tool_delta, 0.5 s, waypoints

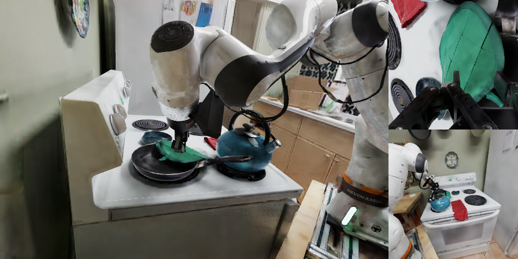R -2 226 538, 11 77 62, -12 63 -76, 48. Camera 320, 4 32 95, 99 -13 0

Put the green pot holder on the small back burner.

R503510493501498500499
